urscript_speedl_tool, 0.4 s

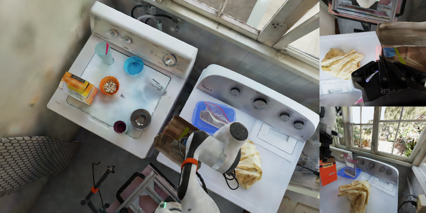R 216 1103 12, -13 97 -18, -82 -1 57, 4. Camera 1375, 0 98 20, 100 0 0

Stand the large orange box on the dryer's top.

speedl(in_tool([0.013, -0.054, 0.073, 0.01, -0.01, -0.02]), a=5)
rq_move(255)
